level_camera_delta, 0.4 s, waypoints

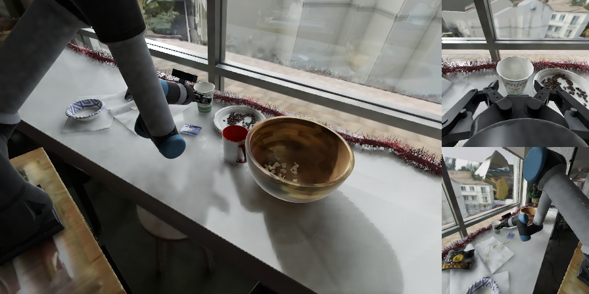R -73 498 857, 44 50 75, 86 1 -51, 85. Camera 587, 1 67 74, 100 -2 0

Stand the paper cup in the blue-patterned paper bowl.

R513518526500500500501
